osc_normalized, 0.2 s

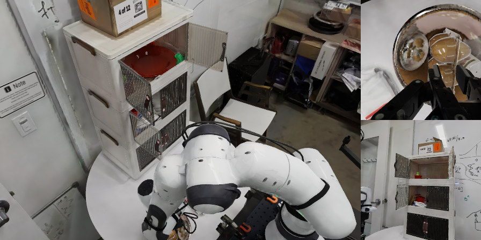R 404 203 148, -13 -17 -98, 51 83 -21, 27. Camera 5 539 1357, 48 -50 -72, -72 -69 0

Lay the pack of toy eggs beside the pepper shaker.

[-0.004, -0.005, -0.028, 0.000, 0.000, 0.000, 0.37]
